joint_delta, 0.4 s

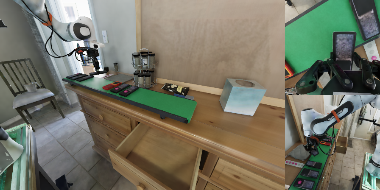R joints 17 16 7 -110 -4 126 40, 564 245 100, 0 0 -100, 23 97 0, 53. Camera 250 -611 335, 59 66 -47, 73 -68 -4

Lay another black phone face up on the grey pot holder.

R514589467633509452685460
